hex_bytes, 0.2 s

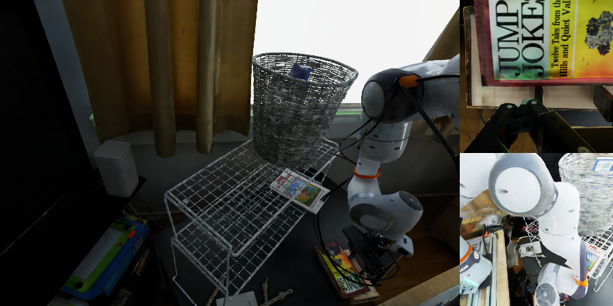R 501 843 454, -9 100 -2, -26 0 97, 59. Camera 871, 3 61 79, 100 -5 0

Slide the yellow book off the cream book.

93180081E7FA88C7F4534
